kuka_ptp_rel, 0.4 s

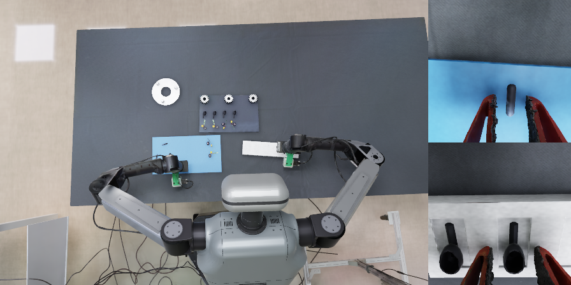R joints 12 132 -52 -30 -86 -90, 320 -232 29, 1 0 -100, 12 99 0, 28. L joints -6 122 -43 36 83 98, 256 281 16, 0 0 -100, -3 100 0, 20. Camera 170 116 1482, 13 -1 -99, -4 -100 0

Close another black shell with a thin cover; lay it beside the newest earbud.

R: GRIP(21.6)
L: PTP_REL {A1 0.13, A2 0.13, A3 -0.15, A4 0.09, A5 0.01, A6 0.05}
L: GRIP(14.7)
